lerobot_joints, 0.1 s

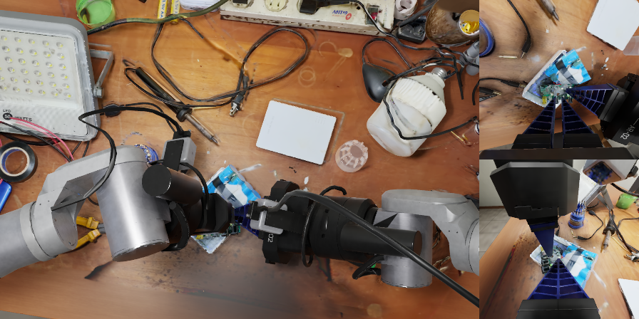R joints -66 -46 107 -95 -34 -13 -73, 257 50 41, 0 87 -49, 100 0 0, 0. L joints -25 43 -44 -123 47 81 15, 241 74 47, 7 -30 -95, 21 -93 31, 14. Camera 182 24 1011, 17 3 -99, 15 -99 0
{"right_j1.pos": -65.8, "right_j2.pos": -45.5, "right_j3.pos": 107.3, "right_j4.pos": -94.8, "right_j5.pos": -33.7, "right_j6.pos": -13.0, "right_j7.pos": -72.6, "right_grip.pos": 0, "left_j1.pos": -25.0, "left_j2.pos": 42.7, "left_j3.pos": -44.4, "left_j4.pos": -122.6, "left_j5.pos": 46.5, "left_j6.pos": 81.4, "left_j7.pos": 14.9, "left_grip.pos": 13}

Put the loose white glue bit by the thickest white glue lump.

{"right_j1.pos": -65.8, "right_j2.pos": -45.6, "right_j3.pos": 107.3, "right_j4.pos": -94.9, "right_j5.pos": -33.7, "right_j6.pos": -12.4, "right_j7.pos": -72.7, "right_grip.pos": 0, "left_j1.pos": -24.9, "left_j2.pos": 42.3, "left_j3.pos": -44.8, "left_j4.pos": -121.5, "left_j5.pos": 46.1, "left_j6.pos": 80.8, "left_j7.pos": 15.4, "left_grip.pos": 12}
